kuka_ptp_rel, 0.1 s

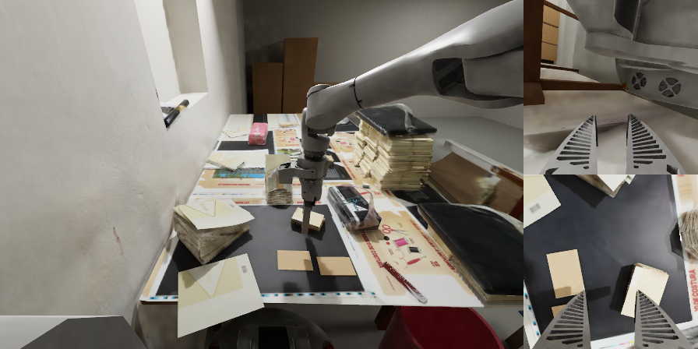R joints 24 -19 -127 -81 64 -52 45, 295 -114 79, 0 0 -100, 98 -20 0, 80. L joints 161 -3 0 -108 80 0 18, -144 245 -164, 76 8 -65, -62 -20 -76, 53. Base. Camera -236 26 576, 86 1 -51, 0 -100 -1

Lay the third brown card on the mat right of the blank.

R: PTP_REL {A1 -1.39, A2 0.49, A3 1.12, A4 3.53, A5 -1.13, A6 -0.98, A7 1.95}
R: GRIP(82.0)
L: GRIP(53.9)
